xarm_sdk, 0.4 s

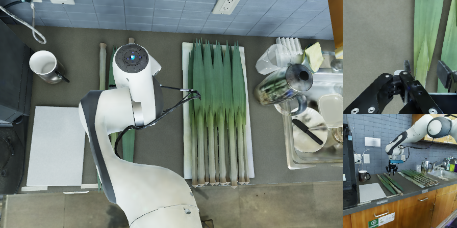R 696 131 194, 3 2 -100, 15 99 2, 43. Camera 489 141 998, 15 -16 -97, -16 -98 14
arm.set_servo_cartesian([696.0, 131.1, 194.1, 178.7, 1.5, 171.6])
arm.set_gripper_position(424)

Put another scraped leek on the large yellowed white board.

arm.set_servo_cartesian([699.9, 138.5, 184.7, 179.9, 0.3, 171.1])
arm.set_gripper_position(422)
